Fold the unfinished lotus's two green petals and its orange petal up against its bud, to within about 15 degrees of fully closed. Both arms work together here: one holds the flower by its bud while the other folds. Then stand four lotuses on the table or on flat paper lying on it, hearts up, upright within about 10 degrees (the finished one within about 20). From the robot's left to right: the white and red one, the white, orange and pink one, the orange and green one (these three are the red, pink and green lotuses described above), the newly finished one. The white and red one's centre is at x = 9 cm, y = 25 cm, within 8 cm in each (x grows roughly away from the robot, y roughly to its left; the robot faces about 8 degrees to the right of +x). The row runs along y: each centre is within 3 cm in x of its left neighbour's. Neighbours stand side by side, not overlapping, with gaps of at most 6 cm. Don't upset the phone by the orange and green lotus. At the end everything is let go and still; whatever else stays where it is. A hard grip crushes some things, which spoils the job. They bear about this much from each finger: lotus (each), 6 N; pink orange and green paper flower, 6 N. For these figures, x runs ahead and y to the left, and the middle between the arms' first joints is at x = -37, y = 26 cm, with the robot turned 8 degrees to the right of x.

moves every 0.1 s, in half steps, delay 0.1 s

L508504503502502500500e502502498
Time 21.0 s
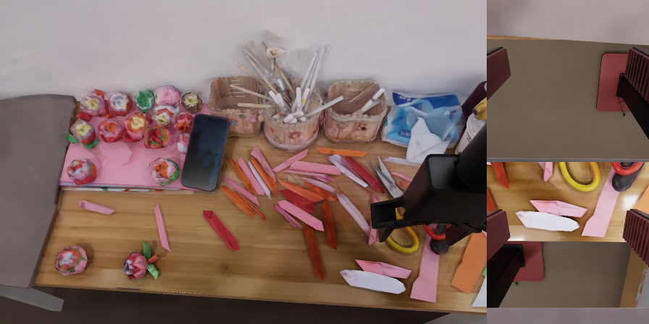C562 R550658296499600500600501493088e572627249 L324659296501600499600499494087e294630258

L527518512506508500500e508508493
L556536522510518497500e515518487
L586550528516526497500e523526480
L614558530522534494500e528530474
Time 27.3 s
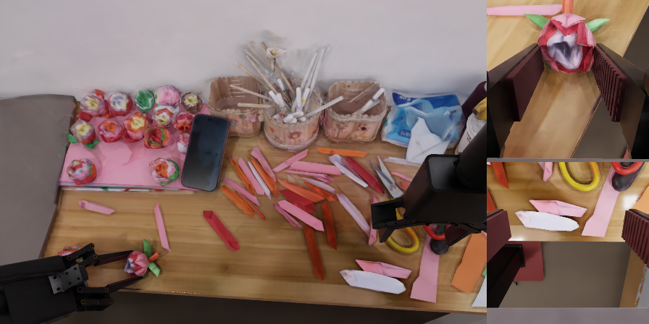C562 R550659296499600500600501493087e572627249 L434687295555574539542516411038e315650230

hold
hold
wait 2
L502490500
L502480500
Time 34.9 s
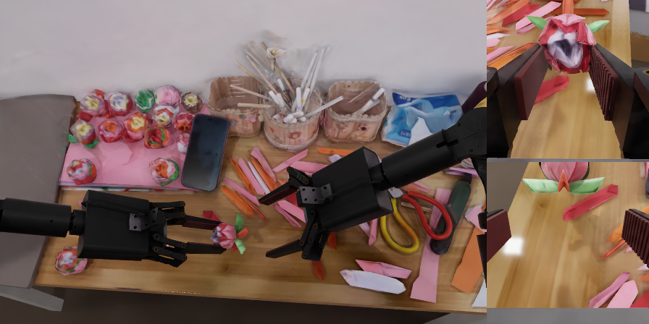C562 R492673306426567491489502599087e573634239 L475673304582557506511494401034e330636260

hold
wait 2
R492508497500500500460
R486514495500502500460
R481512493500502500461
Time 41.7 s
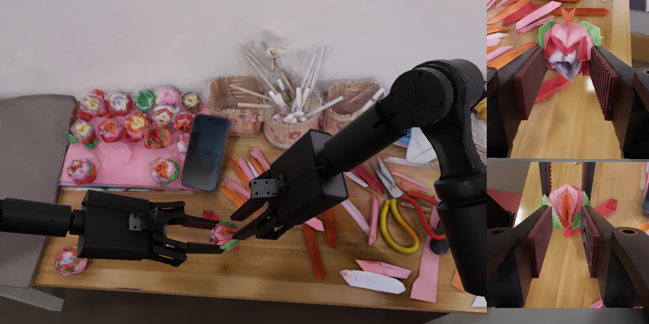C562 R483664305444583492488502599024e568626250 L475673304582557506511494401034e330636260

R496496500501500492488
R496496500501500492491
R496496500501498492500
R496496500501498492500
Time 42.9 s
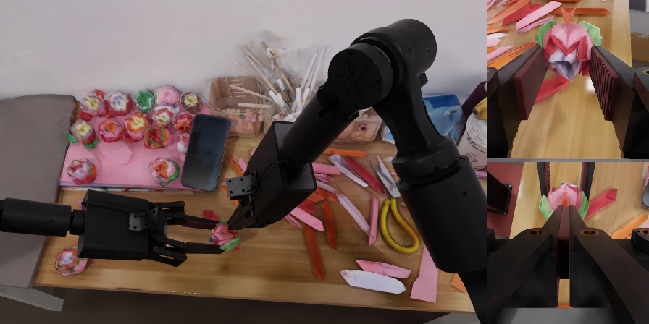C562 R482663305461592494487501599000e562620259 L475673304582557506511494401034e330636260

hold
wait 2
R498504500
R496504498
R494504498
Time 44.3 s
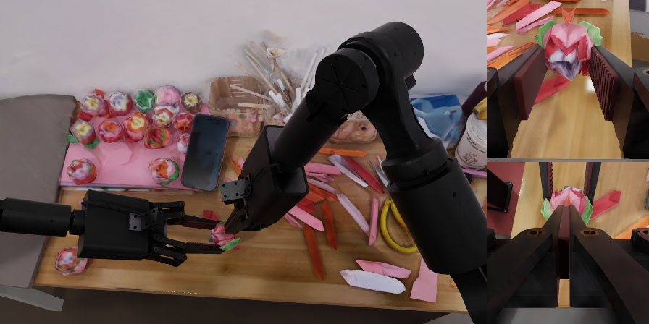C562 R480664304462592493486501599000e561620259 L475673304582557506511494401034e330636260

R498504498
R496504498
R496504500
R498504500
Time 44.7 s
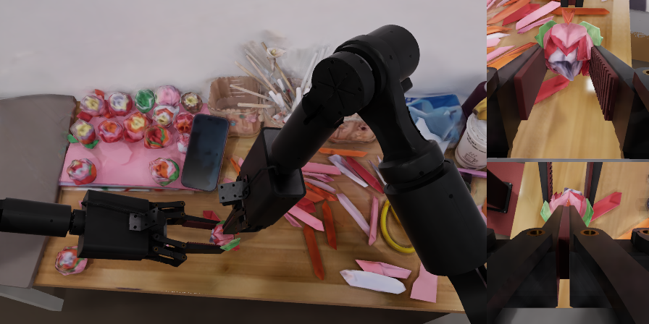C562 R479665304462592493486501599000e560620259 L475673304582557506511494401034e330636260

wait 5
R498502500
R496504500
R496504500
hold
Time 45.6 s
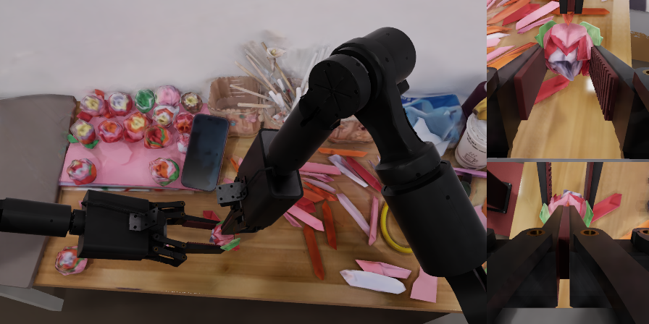C562 R479666304462592494486501599000e560621259 L475673304582557506511494401034e330636260

R498502500
R496504500
R496504500
hold
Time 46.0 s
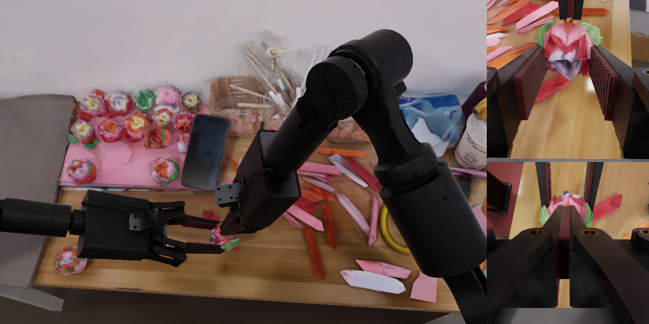C562 R478666304462592494487501599000e560621259 L475673304582557506511494401034e330636260

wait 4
R504492502
R508484501
R512482503
R517482507
R519486509500500500514
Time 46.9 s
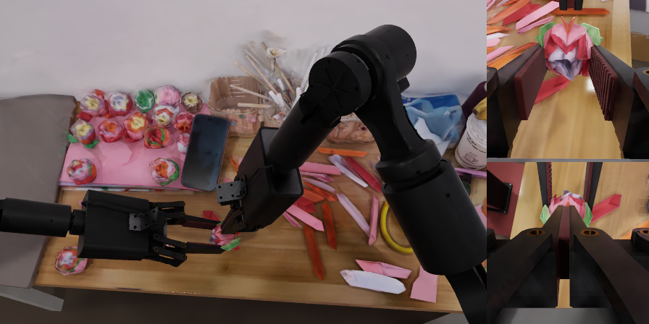C562 R479664304462592493486502599000e560620259 L475673304582557506511494401034e330636260

R519488509500500500512
R521490509500500500518
R521490509500500500510
R521490509500502500513
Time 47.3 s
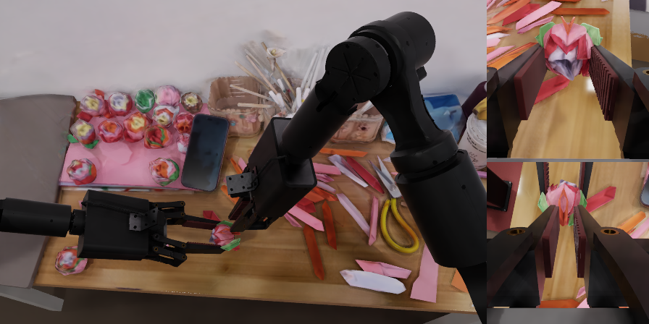C562 R484662306462592493486501599016e562618260 L475673304582557506511494401034e330636260

R521490509500502500509
R521490509500500500514
R521490509500500500510
R521490509500500500514
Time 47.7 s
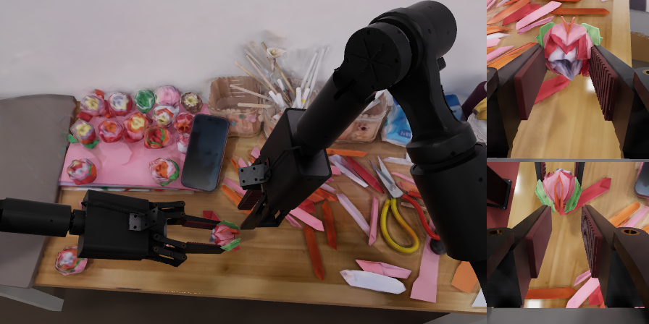C562 R488659308462592494487501599030e565616260 L475673304582557506511494401034e330636260

R521490509500500500509
R512494505500500500506
R510494503500500500510
R512494505500500500509
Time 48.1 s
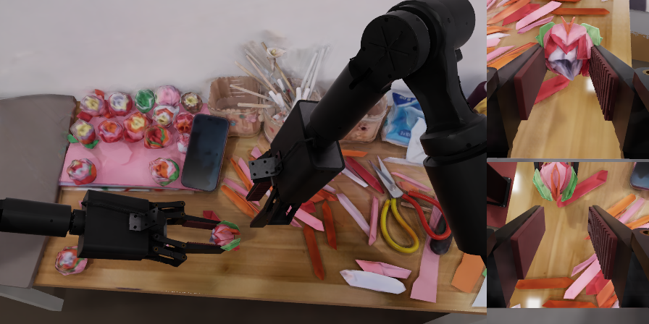C562 R491658309462592494487501599038e566615260 L475673304582557506511494401034e330636260

R512494505500500500507
R512494505500500500510
R512494505500500500509
R510494503500500500507
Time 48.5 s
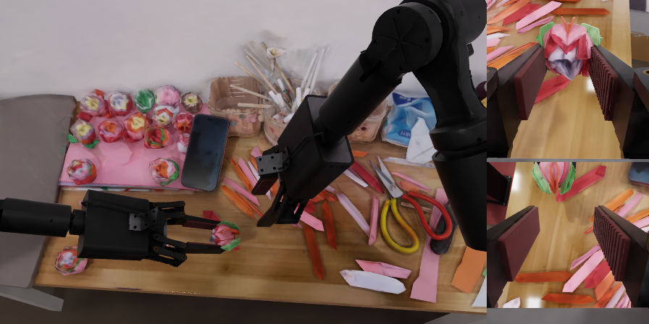C562 R493657310462592494487501599049e567614261 L475673304582557506511494401034e330636260

R510494503
R510496503500500500509
R508496503500500500509
R506496504500500500507
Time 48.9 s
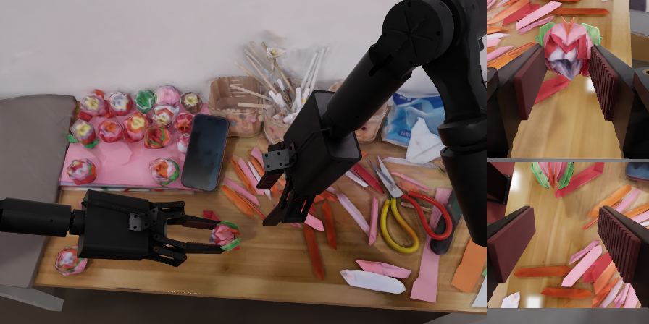C562 R495656311462592494487501599058e568613261 L475673304582557506511494401034e330636260

R506498504
R506498502
R504496502
R504496502
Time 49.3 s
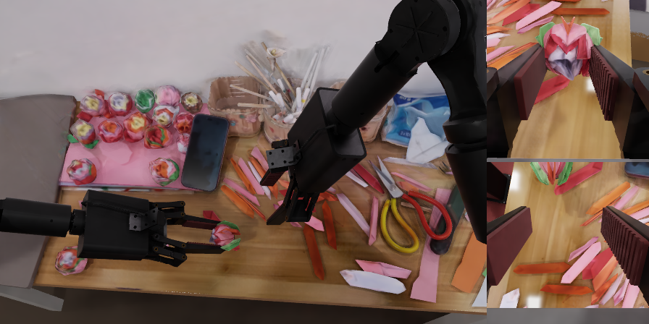C562 R496656311462592494487501599059e569613261 L475673304582557506511494401034e330636260

R504498502500500500509
R504498502500500500509
R504496502500500500507
R504498502
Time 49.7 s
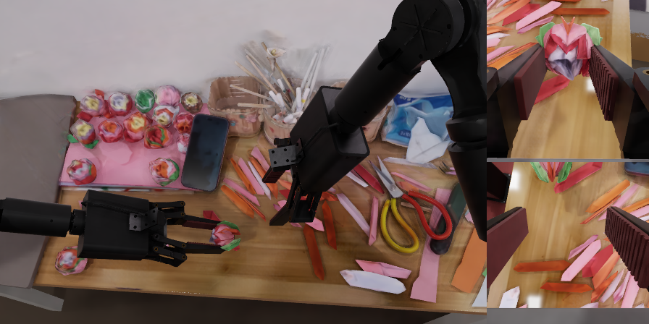C562 R497655312462592493487502599065e569613261 L475673304582557506511494401034e330636260

R504498502
R504498502
R504498502
R504496502
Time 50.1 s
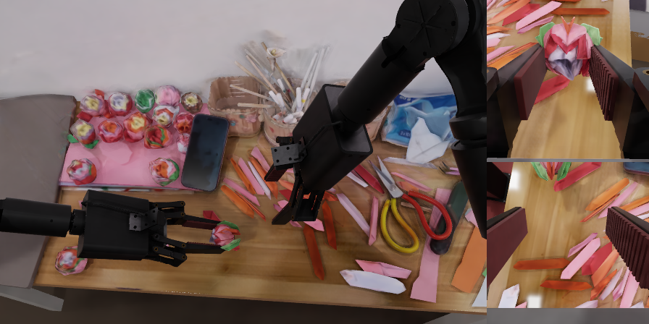C562 R498655312462592493487502599066e570612261 L475673304582557506511494401034e330636260

R504496502
R504498502
hold
hold
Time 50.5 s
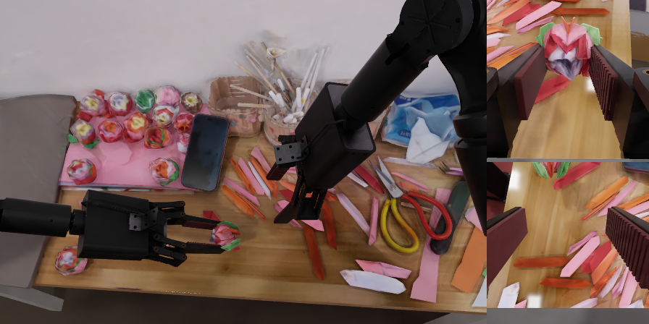C562 R499654312462592493487502599066e570612261 L475673304582557506511494401034e331635262

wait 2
L500502496509512507500
L498502496517526513500
L498500498519528513500
L498500498517528513500
L498502498517528513500
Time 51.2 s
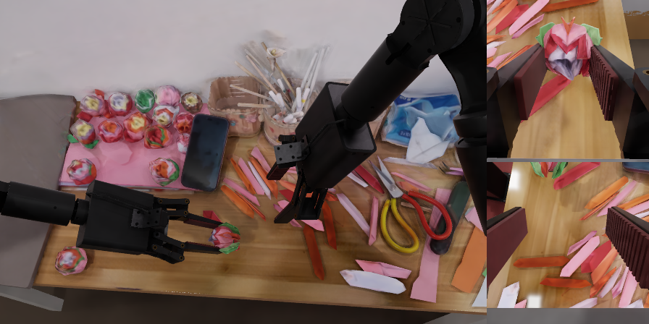C562 R499654312462592493487502599066e570612261 L475674302577564497490508401034e334629268

L498500500519528513500
L500500498519528515500
L500500498517528515500
L500500496517530513500
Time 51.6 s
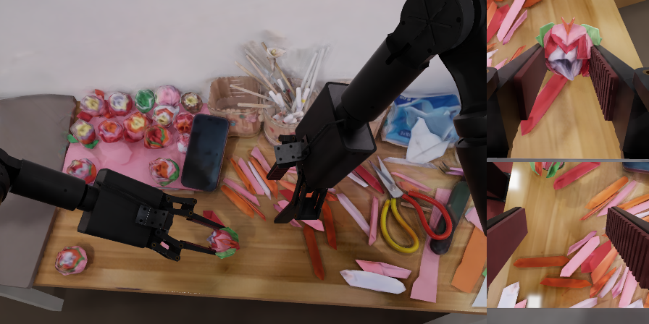C562 R499654312462592493487502599066e570612261 L474674302570571492471519406034e339623273

L500500496517528513500
L500500498519528513500
L500500496519528515500
L498502496519528515500
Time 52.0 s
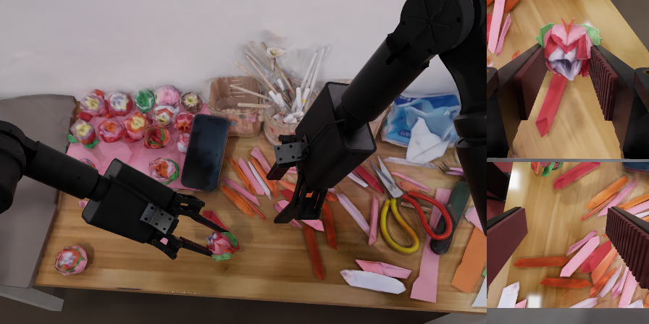C562 R499654312462592493487502599066e570612261 L474675302560579488449527419034e347615278

L500500496519530513500
L500500496517528513500
L500502496517528515500
L500502496519528515500
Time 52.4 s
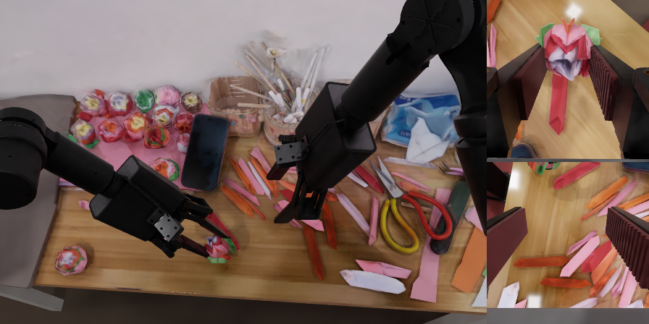C562 R499654312462592493487502599066e570612261 L473676301547587488427531440034e356607279

L500500496519528513500
L498500496519530513500
L498502496519528515500
L500502496519528515500
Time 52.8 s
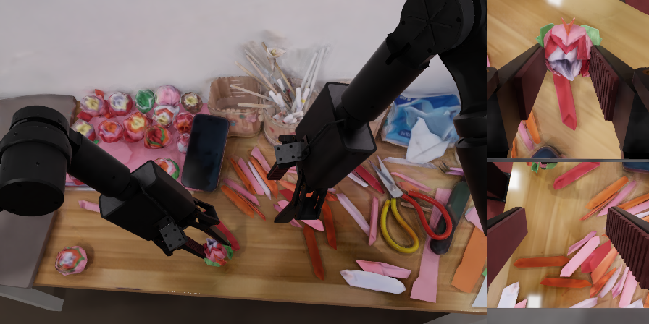C562 R499654312462592493487502599066e570612261 L472677299536593492413531462034e364601278

L500502496519530513500
L500502498519528513500
L500502498519528515500
L500502496519528515500e533468490
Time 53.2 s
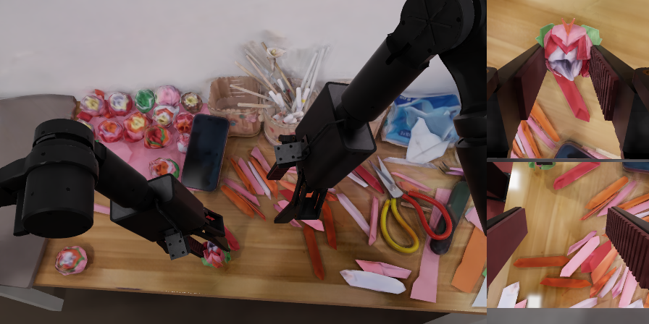C562 R499654312462592493487502599066e570612261 L472677299527596497405526484034e371597276

L500502496519528513500e527468492
L498502500519530513500
L498502500519530515500
L500502498519528515500
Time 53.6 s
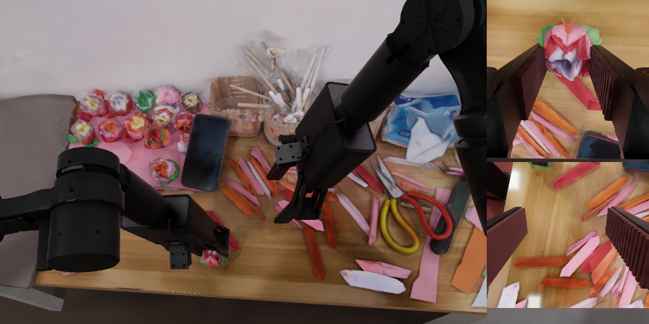C562 R499654312462592493487502599066e570612261 L471678298518598506402517509034e377592274

L500502498519528513500
L498502498519530513500
L498502498519530513500e517480491
L500508496515522511500e514482493
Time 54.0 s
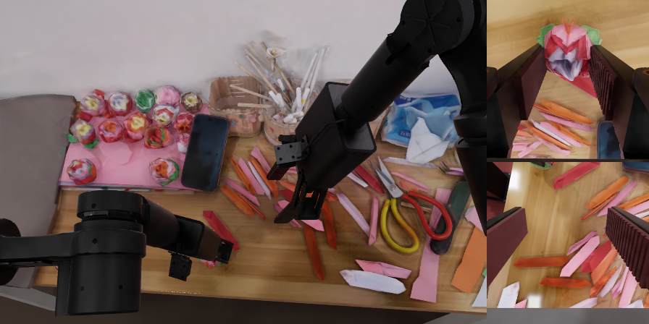C562 R499654312462592493487502599066e570612261 L471679298510598517405504532034e382590271

L498512496511514507500
L498518496506506504500
L498522496
L498522498
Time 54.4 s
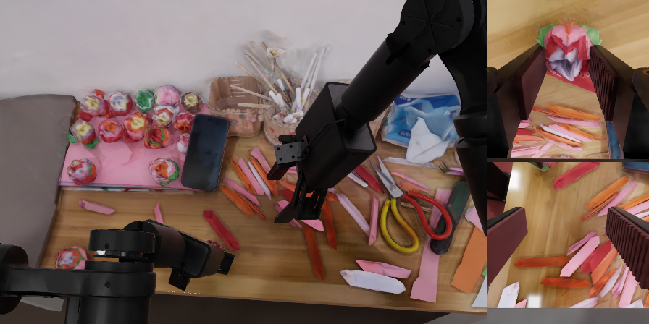C562 R499654312462592493487502599066e570612261 L470682298508597523409498540034e384588270

L500518498
L500508498500502500517e500488502
L500502500500500500517e500486504
L498500504500500500512
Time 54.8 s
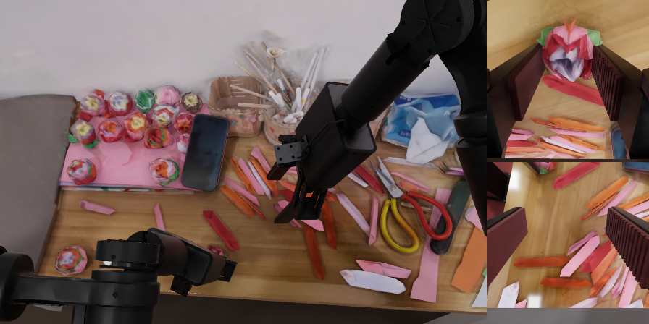C562 R499654312462592493487502599066e570612261 L471685296508597523409497541049e384589269

hold
hold
hold
hold
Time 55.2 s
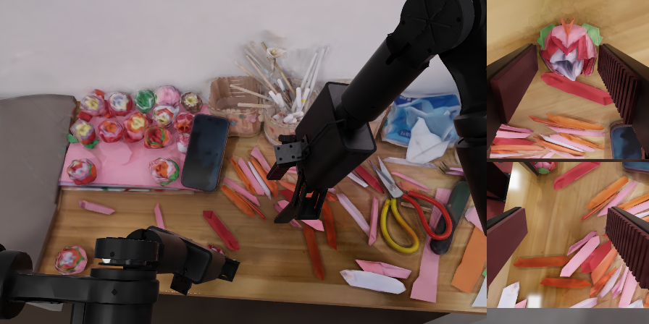C562 R499654312462592493487502599066e570612261 L471685297508597523409498541050e384588270

L500490498
L500480498
L500476498
L500476498
L500476498500500500517
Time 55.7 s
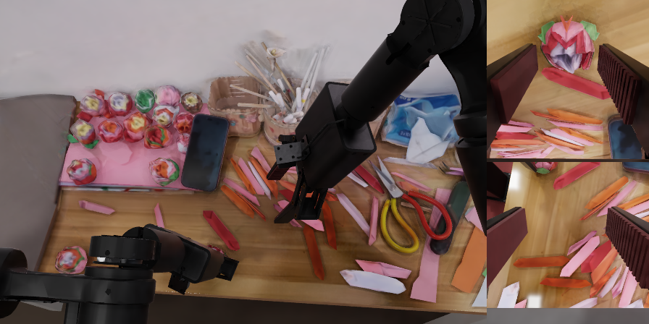C562 R499654312462592493487502599066e570612261 L470681297508597523409497541050e384586270

L500476498500500500517e501470508
L500474498500500500512e501468508
L498474500
L500476498
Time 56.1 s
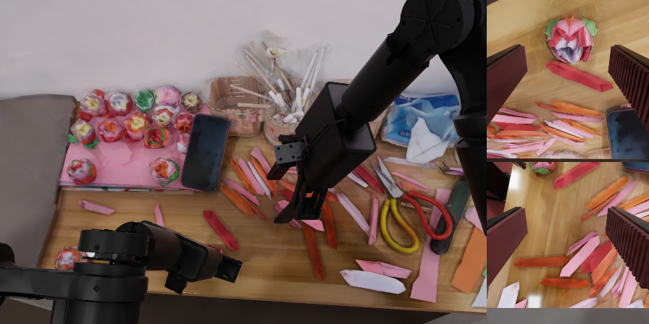C562 R499654312462592493487502599066e570612261 L470676296508597523409498541067e384582271

L500476498
L500486500
L500496500
hold
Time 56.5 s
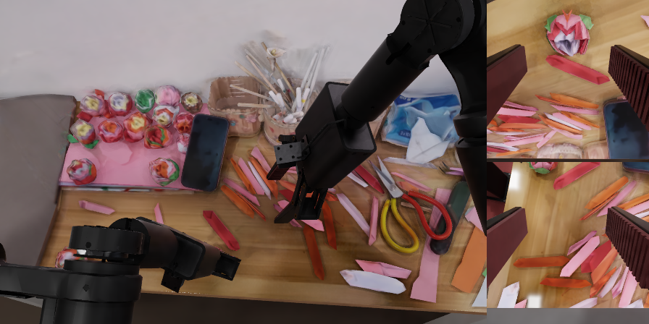C562 R499654312462592493487502599066e570612261 L470673296508597523409497541067e383580272

hold
L498500498e500502500
L496502494498496500500e496506502
L491506487496490498500e494512502
L486510479494484498500e490518505
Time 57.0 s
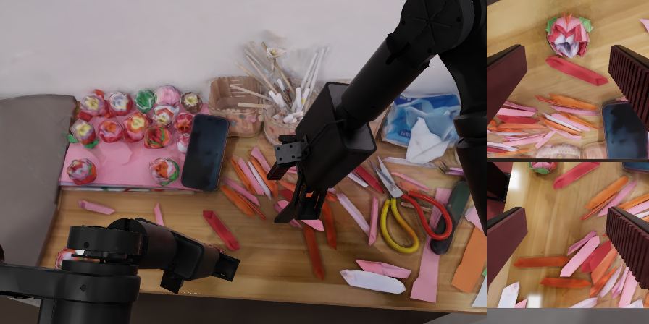C562 R499654312462592493487502599066e570612261 L469673295507597522407498537067e383581272

L482512475494480498500e488524505
L480510473492476497500e482528507
L476510470490474497500e479534510
L472510472490470495500e476540508
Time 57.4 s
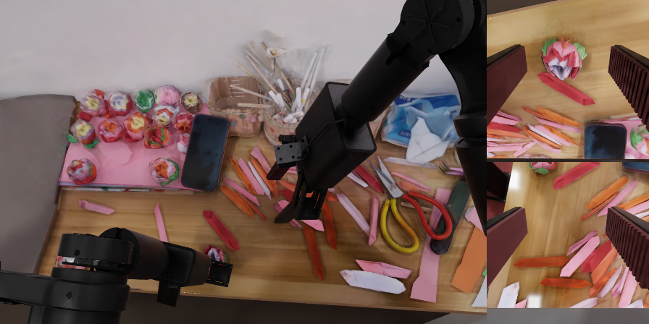C562 R499654312462592493487502599066e570612261 L466675290506598518402502522067e380585273

L470508472490464495500e473544508
L466506476490460495500e472546504
L466502480490456495500e470548504
L463500485489454493500e468550502
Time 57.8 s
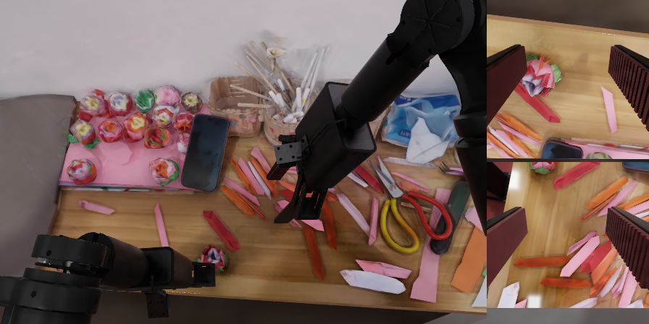C562 R499654312462592493487502599066e570612261 L460676284505599513401506492067e375594275

L461498491489450493500e464554501
L456498499489446493500e464554497
L452496503491444493500e462556495
L447496510491440493500e459556491
